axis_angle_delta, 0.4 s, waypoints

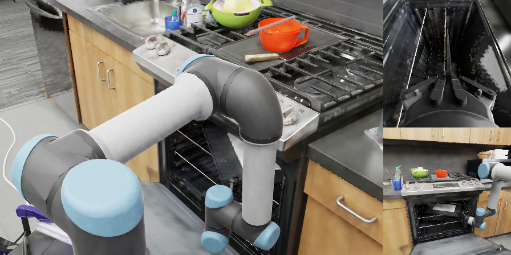R 717 25 -284, 99 13 0, 0 1 100, 5. Camera -404 -338 649, 77 36 -52, 43 -90 0

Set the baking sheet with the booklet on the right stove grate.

position: -2.1 0.4 1.1; rotation: 0.80 0.55 0.24 0.4; gripper: 0.0
